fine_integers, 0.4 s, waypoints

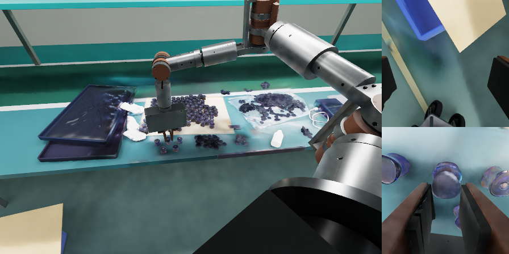R 604 -271 49, 0 0 -100, -35 -94 0, 18. L 563 459 -35, 24 2 -97, 64 -76 15, 72. Base. Head -35 43. Camera 138 -45 582, 59 -43 -68, -58 -81 0
60381,-27121,4877,-30882,5521,-9,1799,56319,45901,-3453,28575,10694,3542,7182,0,0,0,-6189,7497

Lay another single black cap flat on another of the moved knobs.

60471,-27226,4181,-30879,5543,-7,1680,56326,45910,-3468,28580,10697,3542,7182,0,0,-5,-6161,7495
